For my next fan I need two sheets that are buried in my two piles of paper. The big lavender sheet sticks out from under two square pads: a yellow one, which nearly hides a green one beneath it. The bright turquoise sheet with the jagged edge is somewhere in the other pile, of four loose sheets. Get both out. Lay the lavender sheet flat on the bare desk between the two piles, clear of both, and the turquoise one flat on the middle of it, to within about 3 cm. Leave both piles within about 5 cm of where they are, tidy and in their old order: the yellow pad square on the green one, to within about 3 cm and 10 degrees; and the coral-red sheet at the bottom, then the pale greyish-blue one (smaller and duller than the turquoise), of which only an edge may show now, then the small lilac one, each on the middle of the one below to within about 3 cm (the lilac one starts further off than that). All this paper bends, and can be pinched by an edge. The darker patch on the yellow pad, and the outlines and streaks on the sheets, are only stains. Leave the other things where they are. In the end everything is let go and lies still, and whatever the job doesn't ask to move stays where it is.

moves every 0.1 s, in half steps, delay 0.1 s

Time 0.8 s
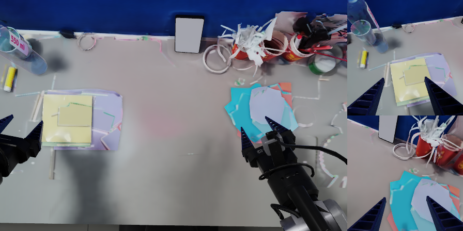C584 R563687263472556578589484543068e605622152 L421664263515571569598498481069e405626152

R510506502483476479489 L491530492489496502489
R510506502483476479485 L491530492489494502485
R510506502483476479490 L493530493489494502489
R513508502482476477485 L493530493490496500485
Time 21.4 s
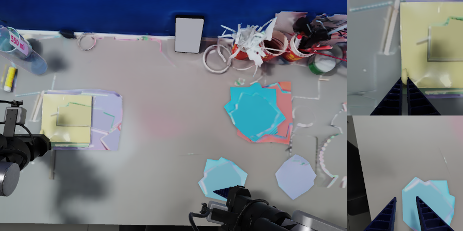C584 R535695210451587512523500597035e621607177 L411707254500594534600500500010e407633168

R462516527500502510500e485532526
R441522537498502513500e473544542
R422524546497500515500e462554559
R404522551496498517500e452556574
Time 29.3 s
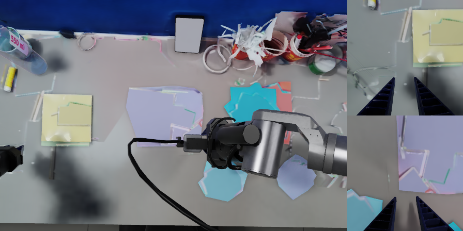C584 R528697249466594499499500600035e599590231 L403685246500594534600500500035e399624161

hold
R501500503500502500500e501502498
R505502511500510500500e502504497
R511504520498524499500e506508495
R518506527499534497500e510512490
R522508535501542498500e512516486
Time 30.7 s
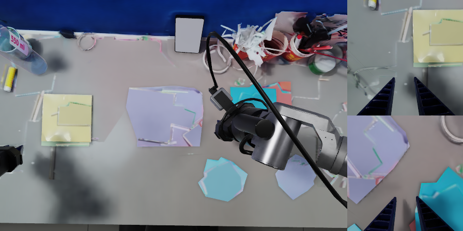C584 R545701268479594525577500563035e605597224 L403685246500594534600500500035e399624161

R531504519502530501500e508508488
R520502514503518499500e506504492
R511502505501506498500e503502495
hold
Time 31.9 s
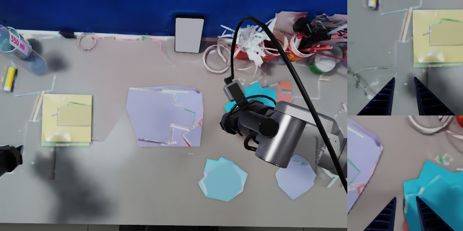C584 R551702272484594530587500549035e606600222 L403685246500594534600500500035e399624161

R506530495
R502522497
R504516498
R501508498502498501465
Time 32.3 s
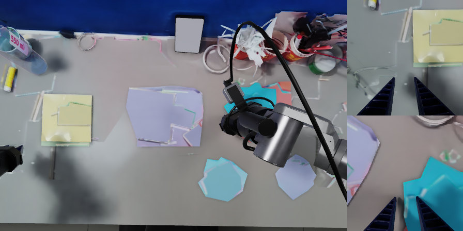C584 R551707271483594529587501549035e605602221 L403685246500594534600500500035e399624161

R501504498500498500465
R501502498500500500480
R500500500500500500492
R501500498500500500492
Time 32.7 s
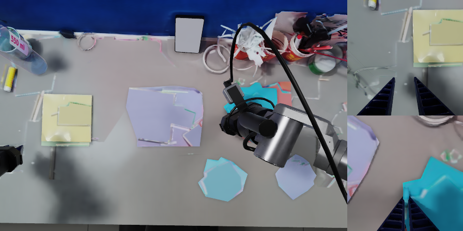C584 R551708271483594530587501549009e605602221 L403685246500594534600500500035e399624161

R501500498500500500492
R500470500
R500440500
R495454507
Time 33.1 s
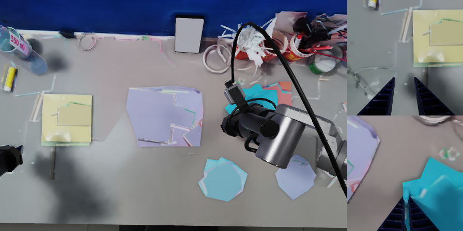C584 R552705270483594529587501549009e606601221 L403685246500594534600500500035e399624161

R495484504
hold
hold
hold
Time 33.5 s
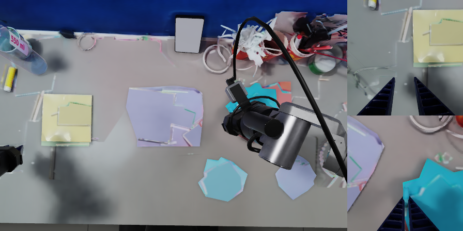C584 R551701271482594530587501549009e607598221 L403685246500594534600500500035e399624161

R473486501504500501492
R447472500506500502492
R452476499505498503492
R451488500508496503492
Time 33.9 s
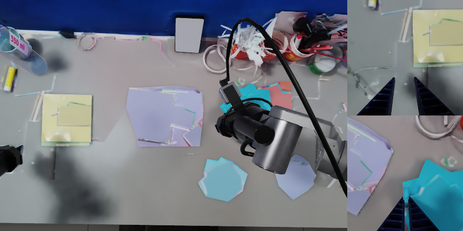C584 R546698270482593532587500549009e606599222 L403685246500594534600500500035e399624161

R437498496509494504492
R423500488507492507492
R452500491505496503492
R451500493505494503492
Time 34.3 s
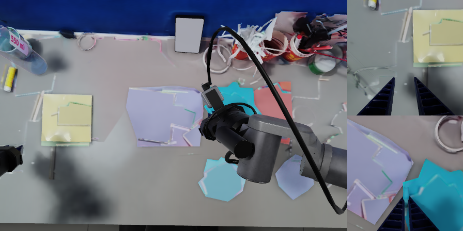C584 R534697270478591537585499552009e601603224 L403685246500594534600500500035e399624161

R438500491507492505492
R427502486508490506492
R452504489505492503492
R452502489504492505492
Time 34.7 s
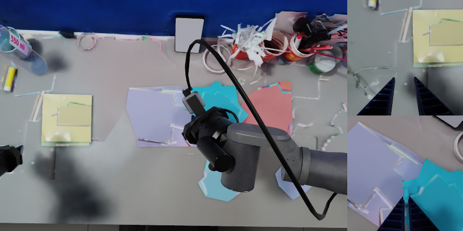C584 R522697268473588540582499557009e596608226 L403685246500594534600500500035e399624161

R439500490508490506492
R428504484507488507492
R455504488504492505492
R457502492505494503492
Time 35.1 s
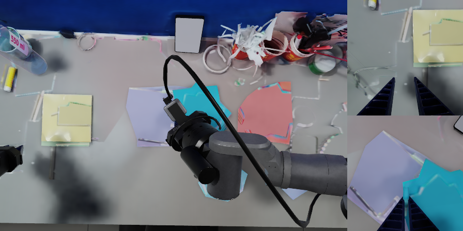C584 R509697266467585542578500562009e590613227 L403685246500594534600500500035e399624161

R441502491507492505492
R427504486507490507492
R456504494505494503492
R455512491502494504492
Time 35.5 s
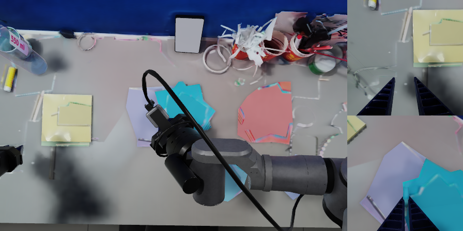C584 R497697264461581544574500567009e584617227 L403685246500594534600500500035e399624161

R441516493507494505492
R438518491505494506492
R454532493504496505492
R467546499
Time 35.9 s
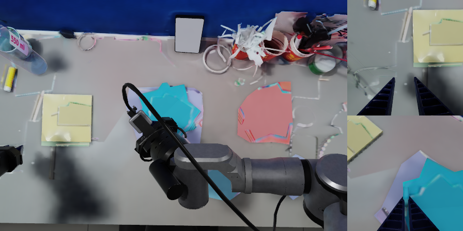C584 R486700263456578545571500570009e577622226 L403685246500594534600500500035e399624161

R483534496
R498512499502500501528
R502502501502500501528
R501502498500500500520
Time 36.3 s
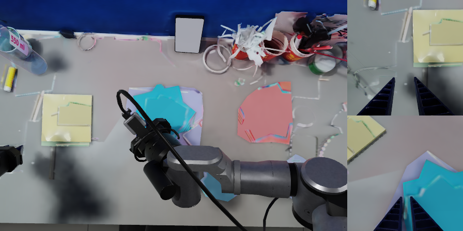C584 R483705263455577546571499570024e573625225 L403685246500594534600500500035e399624161

hold
hold
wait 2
R519456486
R537414475
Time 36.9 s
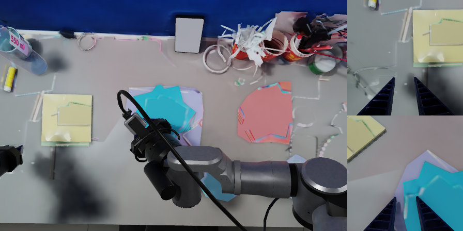C584 R484703262456577546571499570035e574625225 L403685246500594534600500500035e399624161

R517434485
R498476496
hold
hold
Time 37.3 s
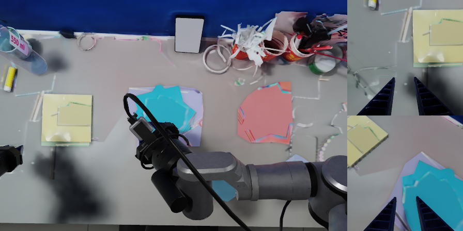C584 R487694260455577546571500570035e581621225 L403685246500594534600500500035e399624161

hold
R512502501498500499500e507500497
R541514494495500497500e529500486
R579528484490500493500e559500468
R614536472488500489500e582496452
R637534461486500488500e596486438
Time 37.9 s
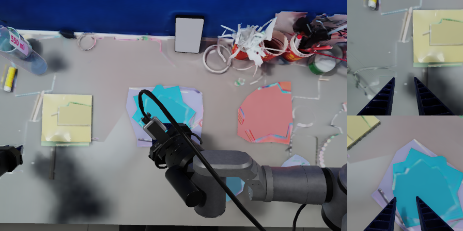C584 R499698258458580542571499571035e589620221 L403685246500594534600500500035e399624161

R649532443485496487500e603474425
R656524433485494487500e602460415
R651514422485492487500e592448413
R639502419486490485500e579438418
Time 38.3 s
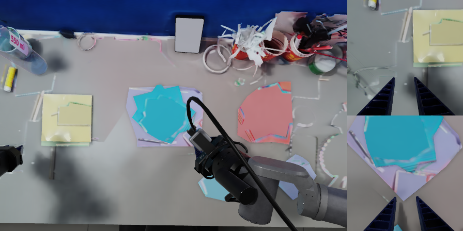C584 R531703246465588532567500574035e609613206 L403685246500594534600500500035e399624161

R618494421487488486500e562434431
R595488429491488489500e546436444
R570488444493492493500e531448458
R538492466495496497500e517468475
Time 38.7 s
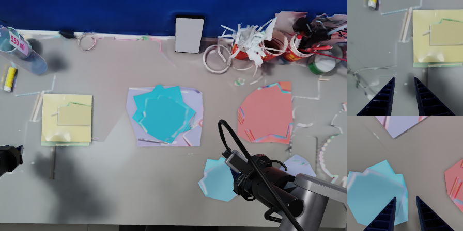C584 R555702231472593522561500579035e621601193 L403685246500594534600500500035e399624161

R515498486e506488492
R501500496
hold
hold
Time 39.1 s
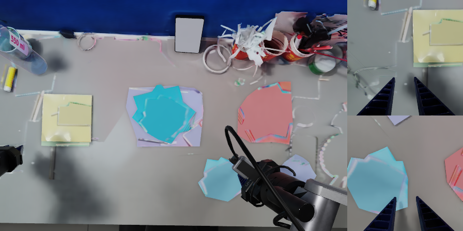C584 R558701228473594521560500580035e623597190 L403685246500594534600500500035e399624161

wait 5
R499512497
R499524497500498500500
R502530497
R503528499498498499500
R502522497
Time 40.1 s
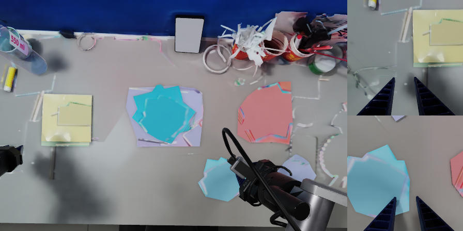C584 R558706228472594520559500581035e622600190 L403685246500594534600500500035e399624161

R503516499
R502508501501498498465
R503504499501500498465
R501502498500500500480
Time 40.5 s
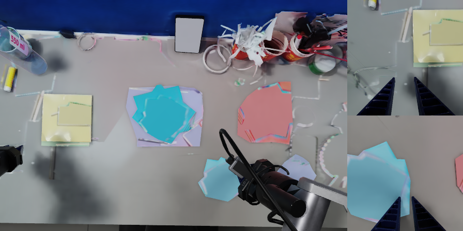C584 R558708228473594520558500581015e622602191 L403685246500594534600500500035e399624161

R500500500500500500492
R500500500500500500492
R502500501500500500492
R500470500
R500440500
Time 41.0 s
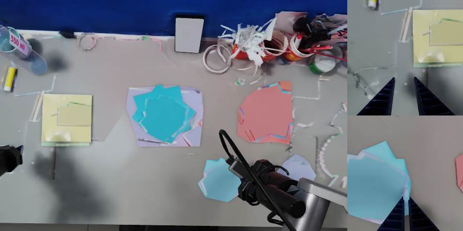C584 R558707227473594520558500581009e622601190 L403685246500594534600500500035e399624161

R497456505
R497486505
hold
hold
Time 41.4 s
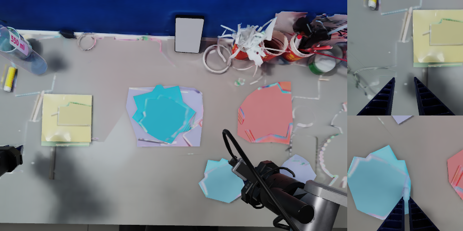C584 R558701227472594520558500581009e623597190 L403685246500594534600500500035e399624161

hold
hold
R523468533502512501492
R546440563502524504492
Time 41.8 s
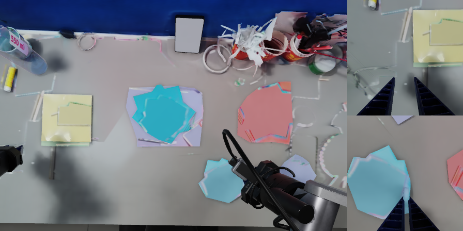C584 R559700228473594520560500580009e624595191 L403685246500594534600500500035e399624161

R546444573505522503492
R543462561504516501492
R542468556504516501492
R528478541504512501492
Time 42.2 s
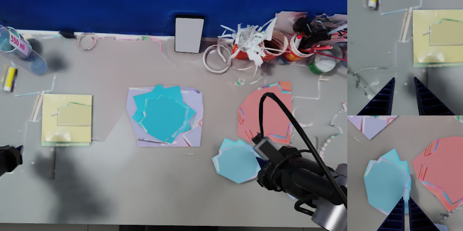C584 R568690240474593525571501570009e626585192 L403685246500594534600500500035e399624161

R529490542502512501492
R537494552502516501492
R549492566504518501492
R531494543504512501492
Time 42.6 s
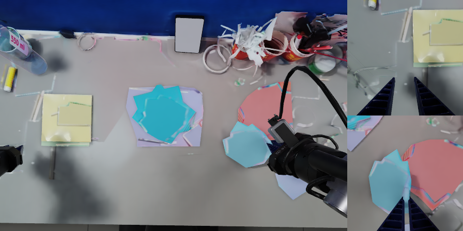C584 R574688250476593529578501562009e626582193 L403685246500594534600500500035e399624161

R533498544503512499492
R537500552502514501492
R548500565504516501492
R533500544504512501492
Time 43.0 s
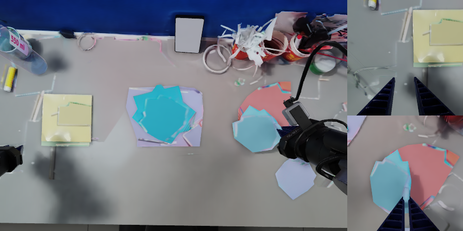C584 R582687260478592533584501554009e625583194 L403685246500594534600500500035e399624161

R533508540503514499492
R539518546503516502492
R545520551503518502492
R539540535502512501492
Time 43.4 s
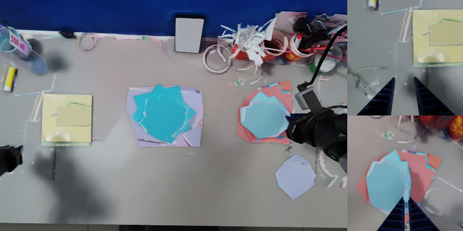C584 R589690269481591537589501545009e624586196 L403685246500594534600500500035e399624161

R531558522
R524550504498504499492
R518548498
R513554502
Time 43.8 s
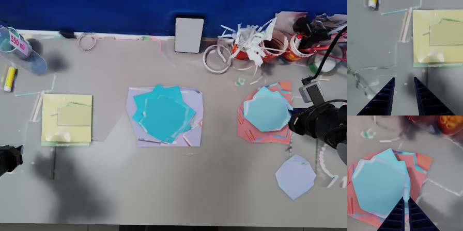C584 R594698273482591538591500542009e622593199 L403685246500594534600500500035e399624161

R511540498
R507514497500502500528
R504502498500500500528
R502504497500500500520
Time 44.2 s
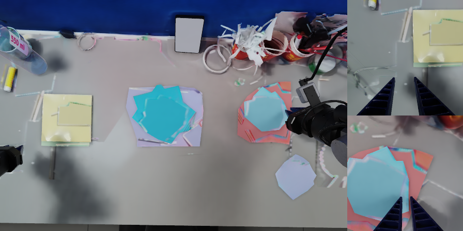C584 R595704274482591538591500541024e621597199 L403685246500594534600500500035e399624161

R501502498
R502502497
hold
hold
